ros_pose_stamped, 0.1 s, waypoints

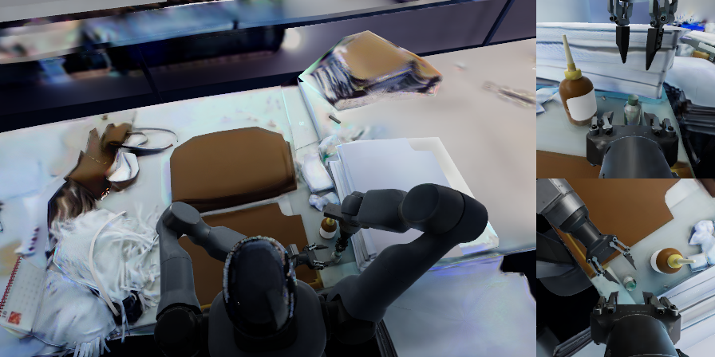R 292 -304 154, 0 1 -100, 87 -50 0, 47. L 296 -277 54, 17 -88 -45, -98 -19 0, 62. Camera -139 -14 1284, 56 -4 -83, -10 -99 -3
right_pose: {position: {x: 0.2924, y: -0.3036, z: 0.1542}, orientation: {x: -0.866, y: -0.500, z: -0.003, w: 0.003}}
right_gripper: {position: 0.0472}
left_pose: {position: {x: 0.2960, y: -0.2771, z: 0.0541}, orientation: {x: 0.656, y: -0.544, z: 0.404, w: 0.333}}
left_gripper: {position: 0.0620}

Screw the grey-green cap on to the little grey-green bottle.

right_pose: {position: {x: 0.2921, y: -0.3054, z: 0.1544}, orientation: {x: -0.863, y: -0.504, z: 0.001, w: -0.003}}
right_gripper: {position: 0.0479}
left_pose: {position: {x: 0.2845, y: -0.2553, z: 0.0656}, orientation: {x: 0.656, y: -0.545, z: 0.399, w: 0.337}}
left_gripper: {position: 0.0626}
